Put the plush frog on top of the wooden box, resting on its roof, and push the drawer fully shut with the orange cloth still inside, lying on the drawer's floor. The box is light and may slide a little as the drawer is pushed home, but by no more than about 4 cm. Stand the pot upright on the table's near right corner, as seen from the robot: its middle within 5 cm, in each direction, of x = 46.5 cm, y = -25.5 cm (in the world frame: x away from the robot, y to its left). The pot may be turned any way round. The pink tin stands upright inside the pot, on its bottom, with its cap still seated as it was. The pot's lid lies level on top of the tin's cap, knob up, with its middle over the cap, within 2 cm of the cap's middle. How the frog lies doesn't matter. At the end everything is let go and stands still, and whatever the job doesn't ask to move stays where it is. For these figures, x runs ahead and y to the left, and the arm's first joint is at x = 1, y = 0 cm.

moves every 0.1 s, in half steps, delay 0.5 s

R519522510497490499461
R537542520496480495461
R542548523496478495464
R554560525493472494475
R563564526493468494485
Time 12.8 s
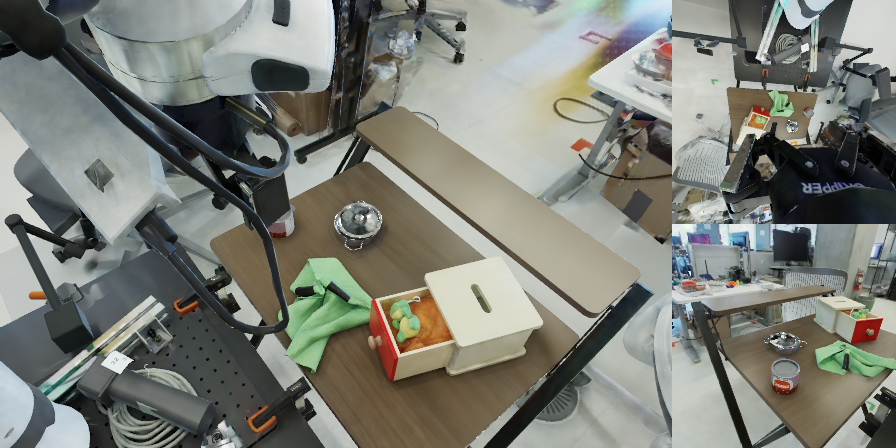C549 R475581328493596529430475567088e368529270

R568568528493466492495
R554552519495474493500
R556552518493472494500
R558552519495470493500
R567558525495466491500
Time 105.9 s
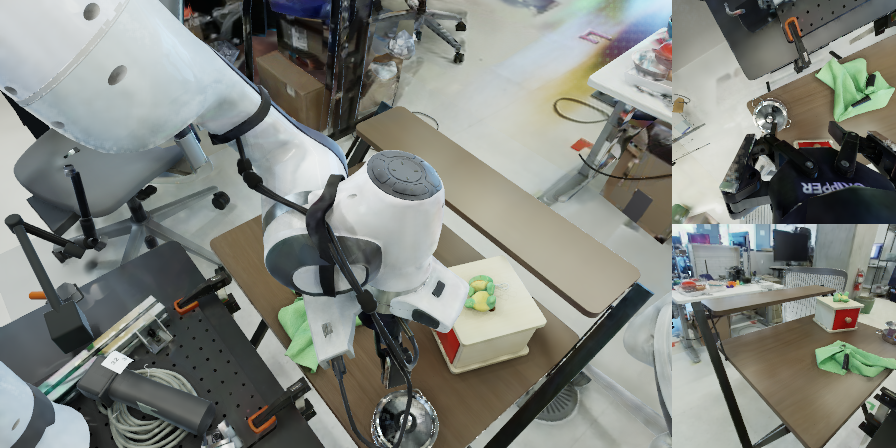C549 R515664329499600500475500597088e425525314

hold
hold
hold
hold
hold
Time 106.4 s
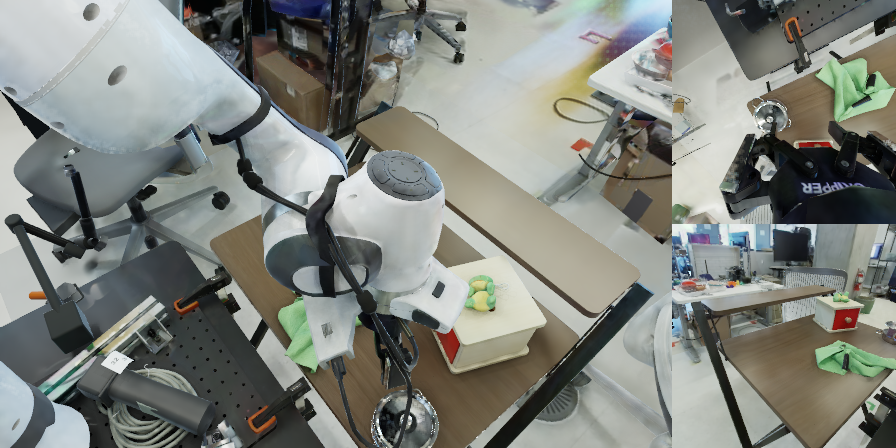C549 R515664329499600500475500597088e425525314

hold
hold
hold
hold
hold
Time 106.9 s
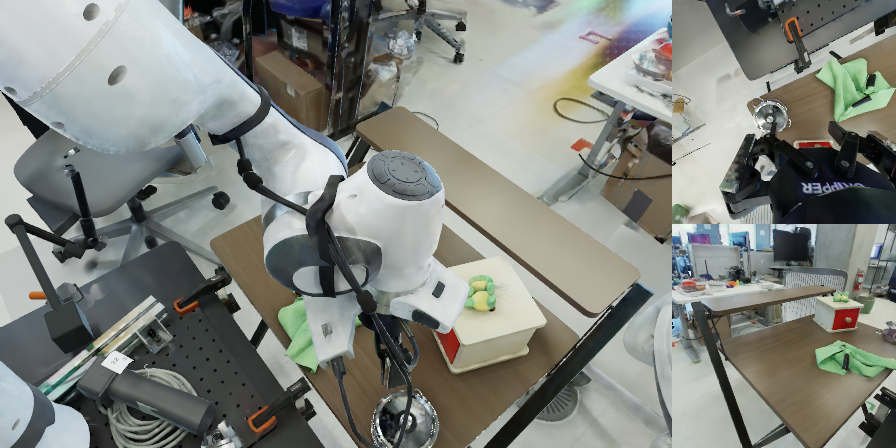C549 R515664329499600500475500597088e425525314

done
